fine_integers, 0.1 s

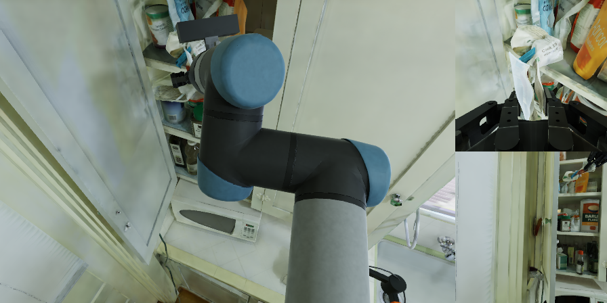R 571 -117 1049, 86 -7 -50, -8 -100 0, 26. Camera 119 20 1332, 61 -27 -75, -41 -91 0
57068,-11696,104904,26909,-1035,15441,2588

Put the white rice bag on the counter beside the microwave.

57125,-11424,104348,26883,-1028,15460,0
